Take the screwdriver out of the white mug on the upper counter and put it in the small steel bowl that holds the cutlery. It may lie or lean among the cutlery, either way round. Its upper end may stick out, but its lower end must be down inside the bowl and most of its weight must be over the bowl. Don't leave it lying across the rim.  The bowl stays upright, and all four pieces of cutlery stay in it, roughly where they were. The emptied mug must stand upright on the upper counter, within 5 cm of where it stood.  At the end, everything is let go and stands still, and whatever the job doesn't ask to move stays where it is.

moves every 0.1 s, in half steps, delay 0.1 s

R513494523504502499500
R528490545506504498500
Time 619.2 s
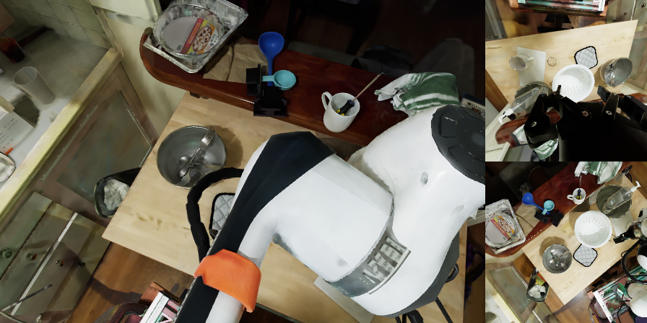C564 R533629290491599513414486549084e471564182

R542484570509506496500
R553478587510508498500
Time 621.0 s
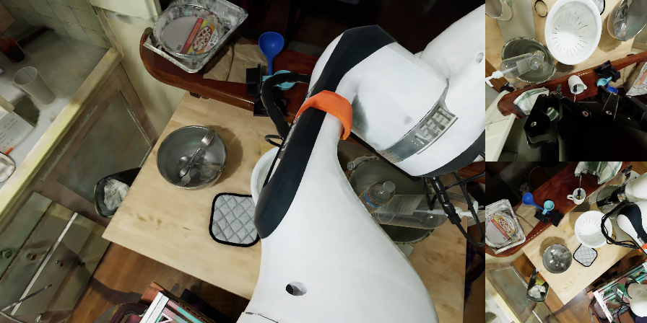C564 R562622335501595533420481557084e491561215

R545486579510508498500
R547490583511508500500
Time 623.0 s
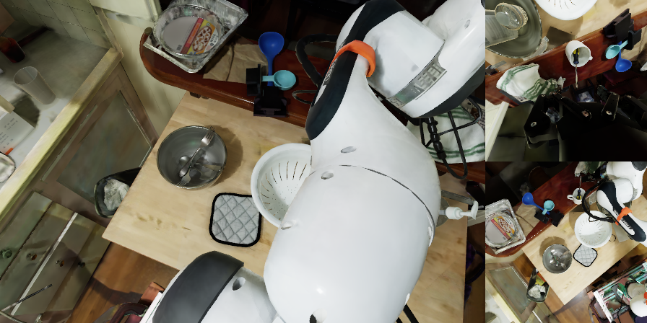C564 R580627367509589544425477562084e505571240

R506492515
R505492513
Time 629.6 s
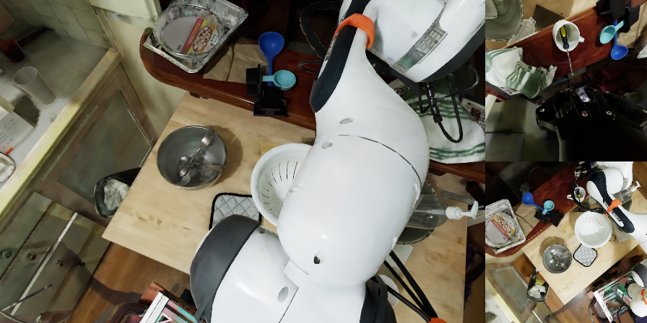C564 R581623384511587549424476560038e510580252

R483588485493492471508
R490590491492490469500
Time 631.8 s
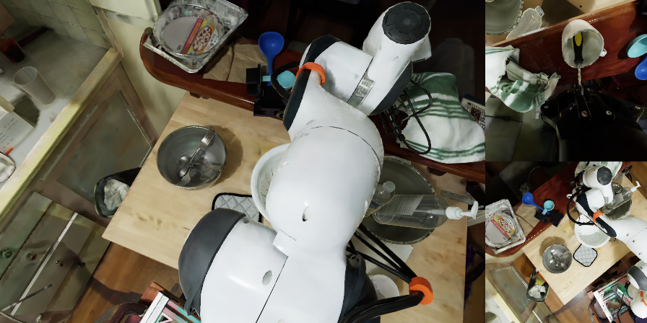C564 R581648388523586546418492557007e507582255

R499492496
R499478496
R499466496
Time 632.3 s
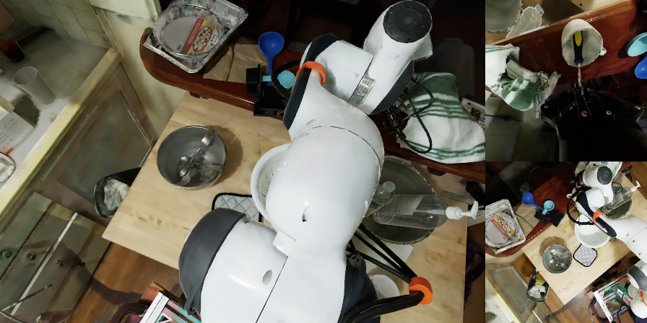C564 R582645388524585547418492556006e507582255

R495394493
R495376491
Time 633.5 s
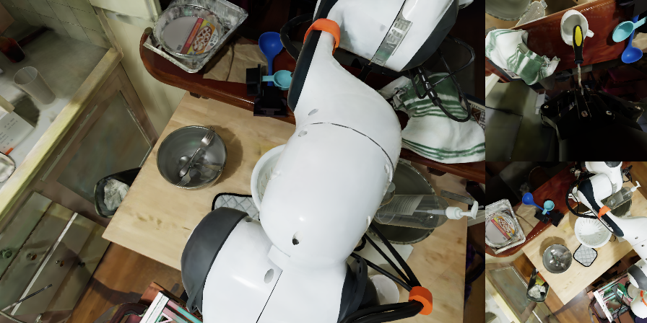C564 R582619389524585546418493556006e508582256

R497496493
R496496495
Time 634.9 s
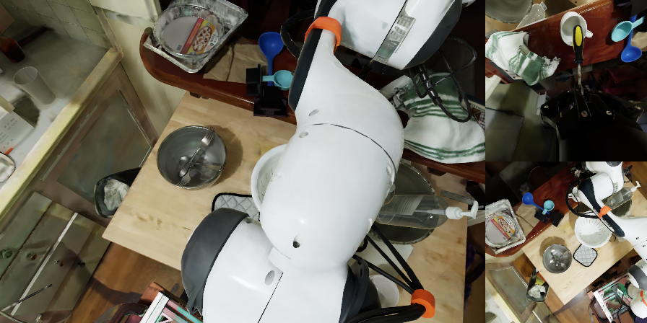C564 R582619388523586546418492557006e508582255

hold
hold
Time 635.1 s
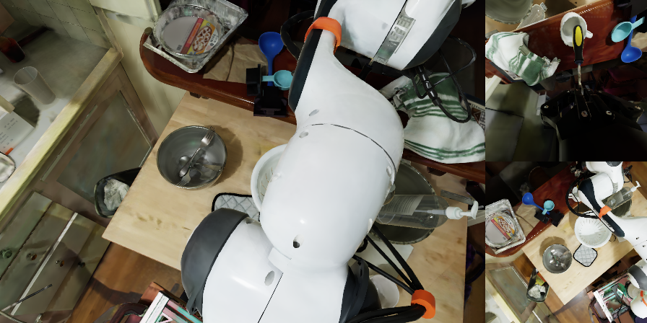C564 R582619388523586546418492557006e508582255

hold
hold
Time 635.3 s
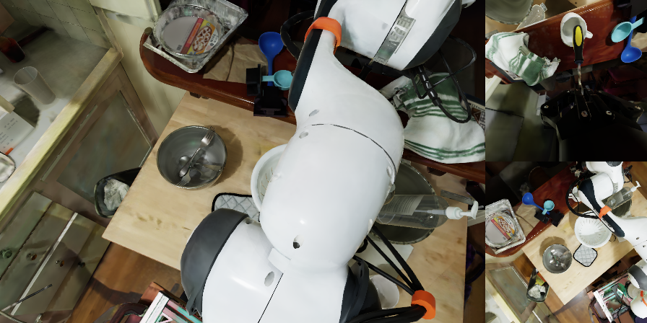C564 R582619388523586546418492557006e508582255

hold
R474498495500502500494
R448498488502506499494
R423498483502508499494
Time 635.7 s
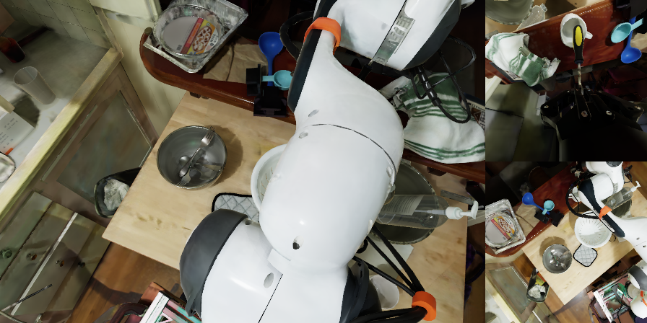C564 R580619387524586545419492558006e507580254

R405498477504510499494
R400498470504512499494
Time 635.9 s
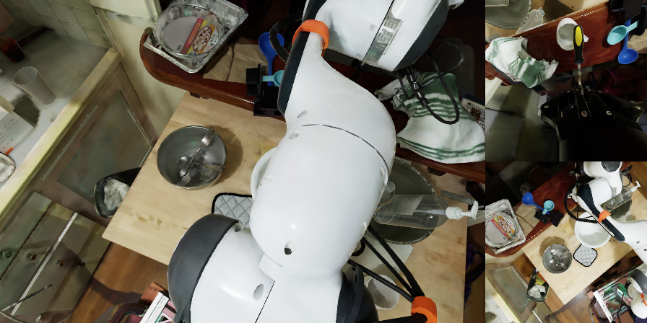C564 R574618387525586545420492559006e503577251

R403504465504512500494
R406508461504514500494
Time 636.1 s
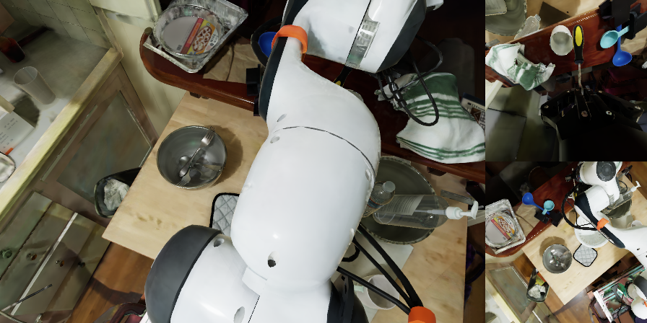C564 R566618386526586545421492561006e500574247

R410510460504514500494
R437508469504510499494
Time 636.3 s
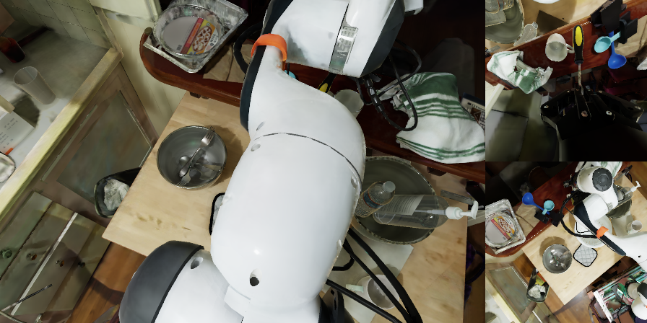C564 R558619383527586544423492563006e497571243

R437510471504510499494
R435512471506512498494
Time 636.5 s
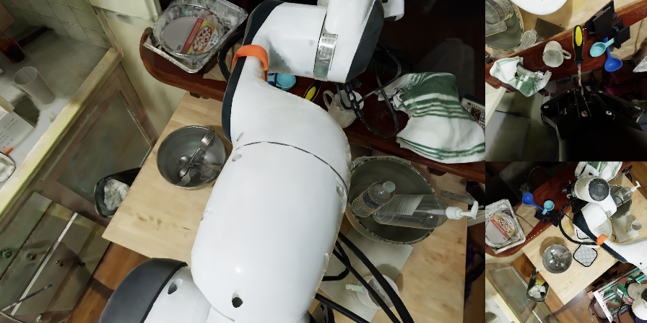C564 R553620381528586543424492564006e494568240

R425514473506514500494
R440510478506510500494
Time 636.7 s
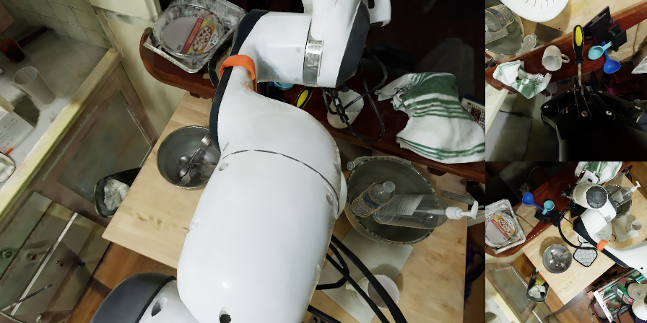C564 R547621379530585543426493567006e492567237

R438512479506510500494
R436514478506510500494
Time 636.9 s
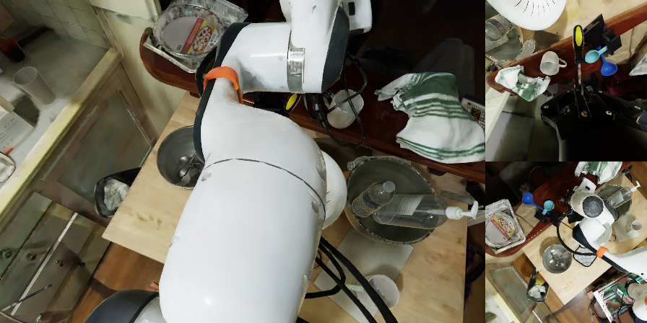C564 R542622378531585543427492568006e491565234

R425520478506512500494
R440514483505510502494
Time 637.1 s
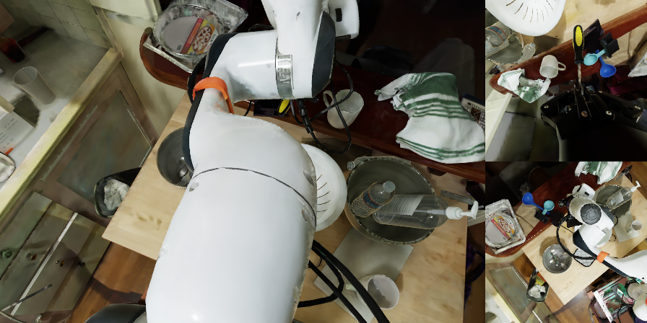C564 R537624376532585542429493570006e489564232

R438516483507510502494
R437520481507510502494
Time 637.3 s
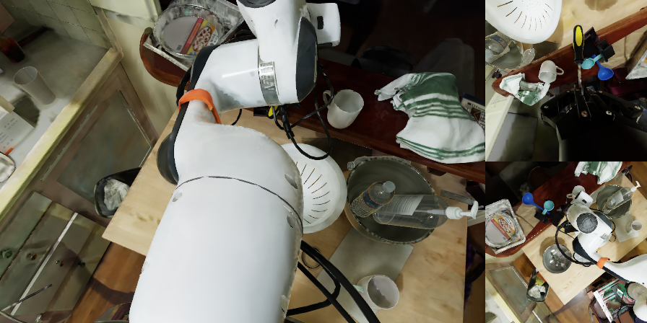C564 R531626374533585542430492571006e488564230

R428526481506512500494
R441520486506508500494
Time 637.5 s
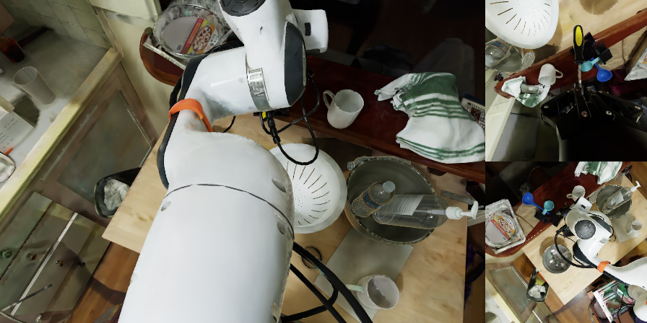C564 R526628372534584541432492573006e487563228

R439522487507510502494
R439526487507510502494
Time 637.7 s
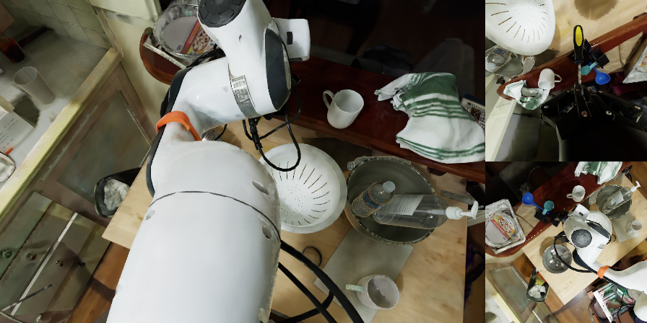C564 R521630371535584541433492574006e486562226

R432534485507512502494
R447526490507510502494
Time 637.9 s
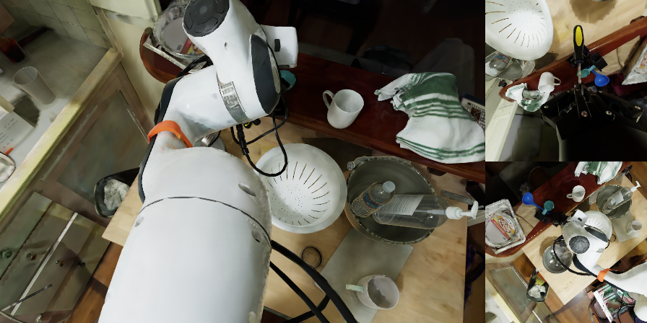C564 R516633369537584540435492576006e485562225

R447530490507510502494
R447536490507510502494
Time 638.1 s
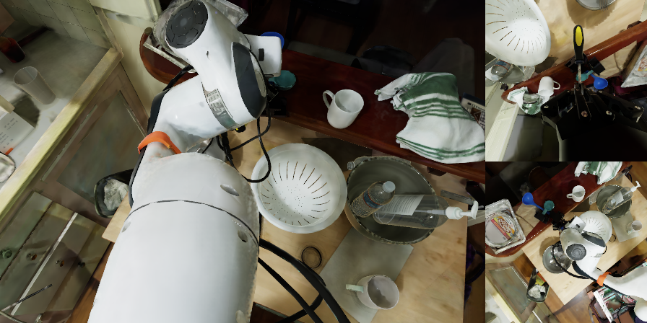C564 R511636368538584540437492577006e485562224

R439544487507510502494
R452534493505508502494
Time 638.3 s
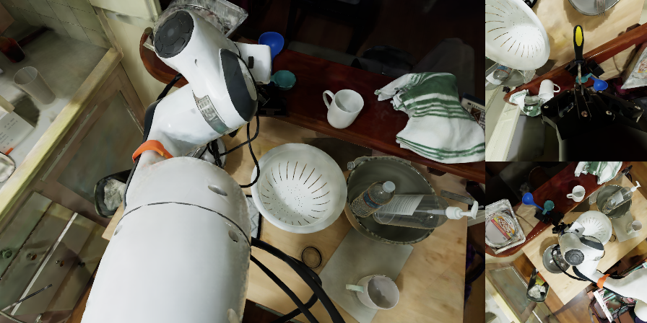C564 R507640366539583540438491578006e484562224

R452540493505510502494
R455544494507510502494
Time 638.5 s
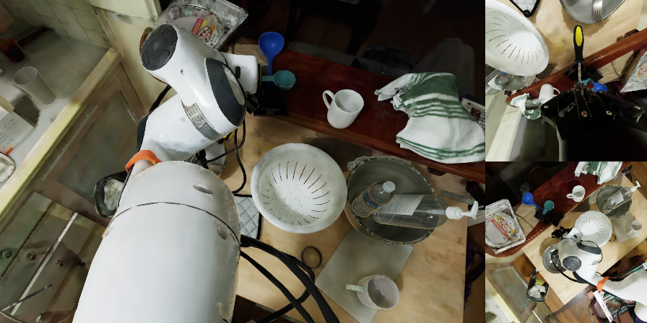C564 R502643365539583539440491579006e483562224

R450556493507512502494
R461546498506510504494
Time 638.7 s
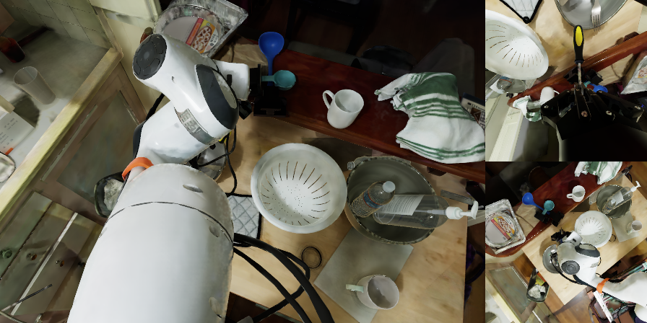C564 R499647363541583539442491581006e483562224

R464554501506510504494
R468562506506510504494
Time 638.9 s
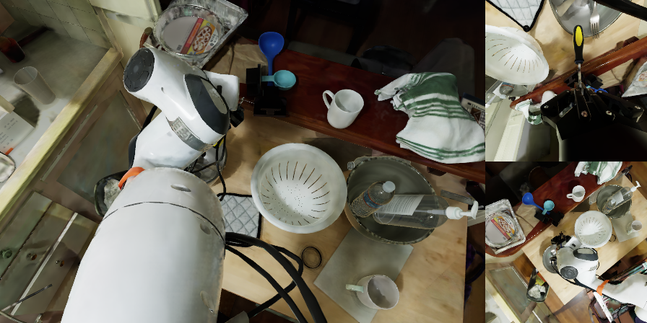C564 R495651361541583538443491582007e482562224

R466576507505510502494
R472562511505508502494
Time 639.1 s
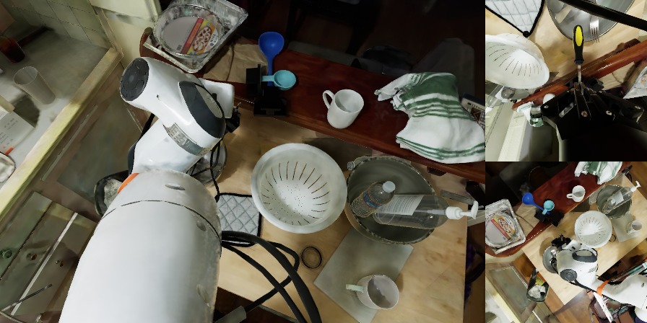C564 R493656360543582538445490583007e482562225

R476564516505506502494
R481558518506506504494
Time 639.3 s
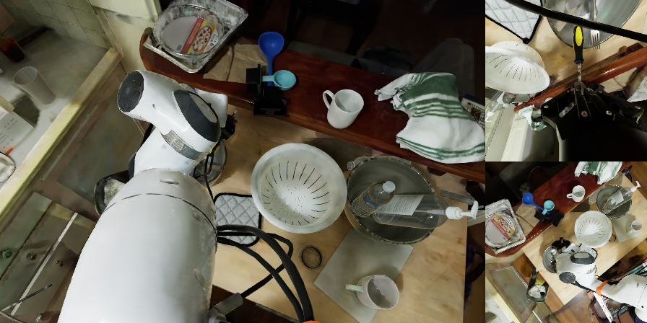C564 R491661359543582537446490584007e482563227

R486558520504504505494
R488554520504504505494
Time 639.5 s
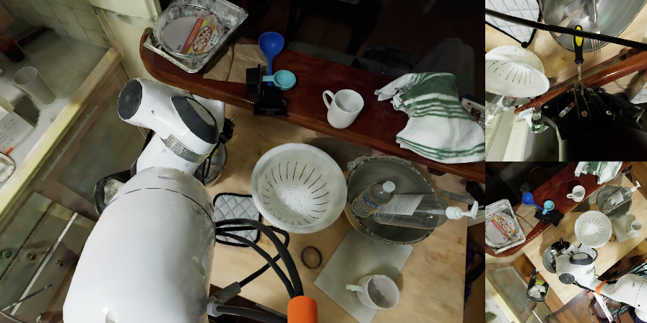C564 R490666359544582537447490584007e482563229

R489544521
R492534523
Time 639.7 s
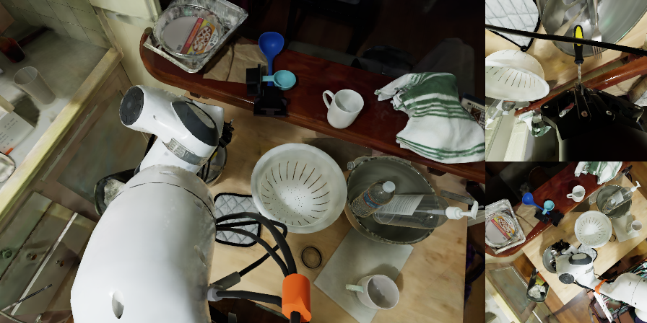C564 R489670359543582537447490584007e481564231

R493528522
R496524523
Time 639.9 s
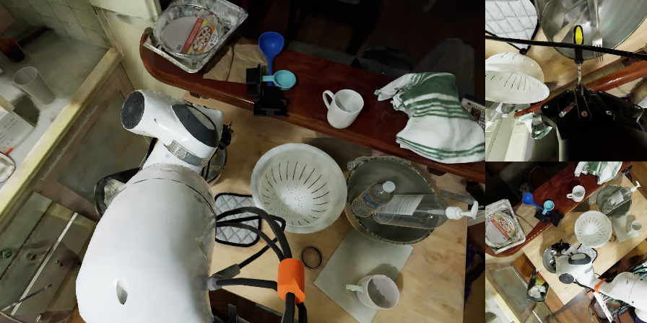C564 R489672359543582537448490585007e481564232

R496522523
R498522522
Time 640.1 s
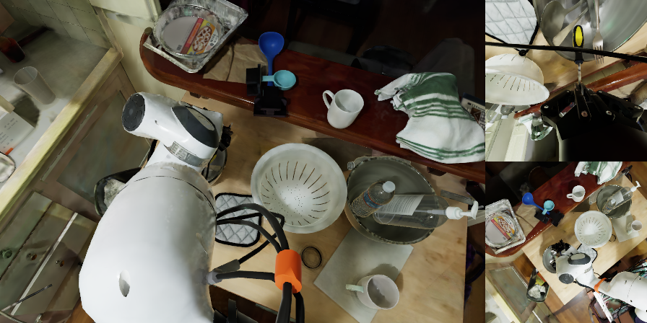C564 R489673359543582537448489585007e481564233

R498522522
R498520522
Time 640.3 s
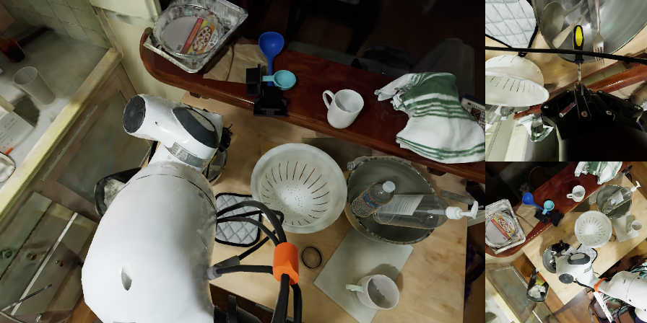C564 R488675359543582537448489584007e481565233

R500514522
R500510522
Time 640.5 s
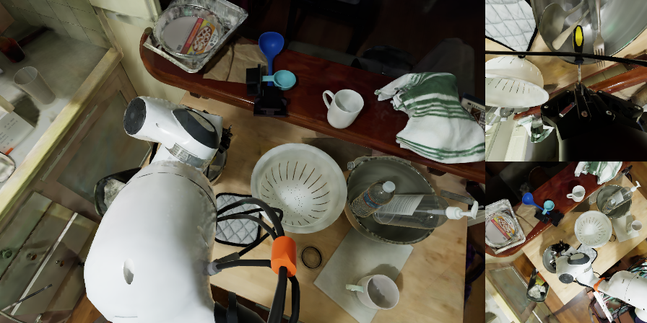C564 R488676358543582537448489585006e481565234

R500506522
R500504522
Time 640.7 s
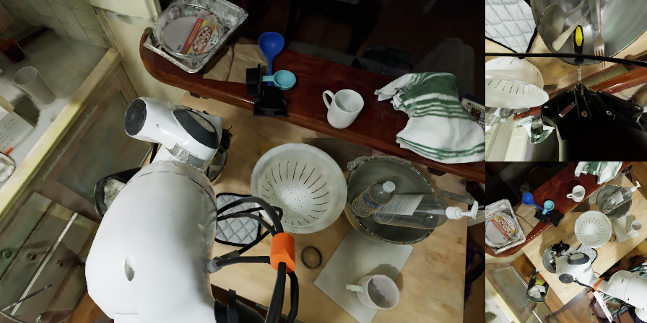C564 R488676359543582537448489585006e481565234

R502502521
R502502521
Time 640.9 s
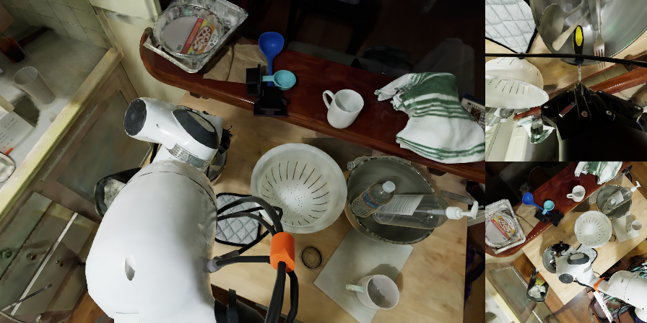C564 R488676359543582537448489585006e481565234

R502502521
R501500519
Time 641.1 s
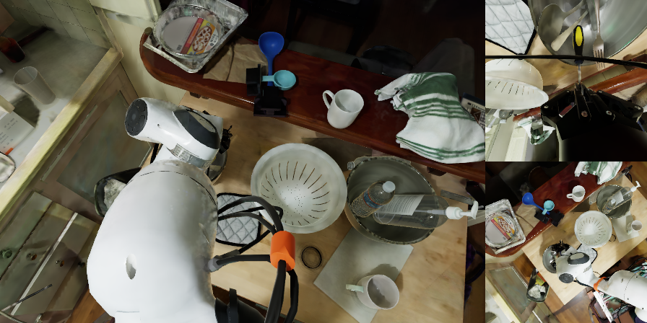C564 R488677359543582538448488585006e481565235

R500500517
R498498511
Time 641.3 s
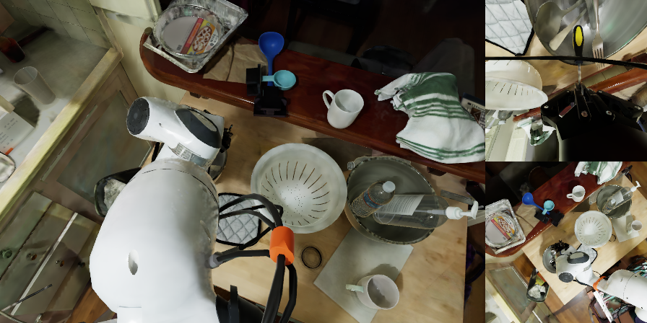C564 R488677360542582538448487585006e481566236

R500498506
hold
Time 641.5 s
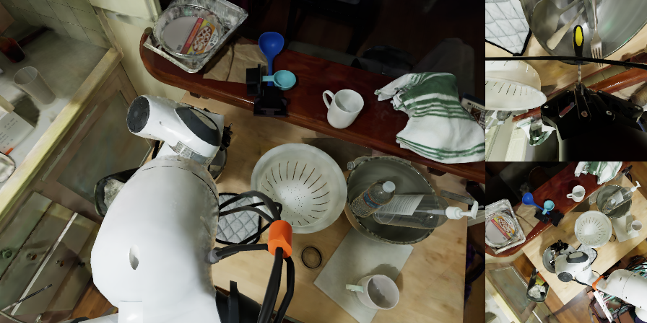C564 R488677361542582538448487585006e481566236

hold
hold
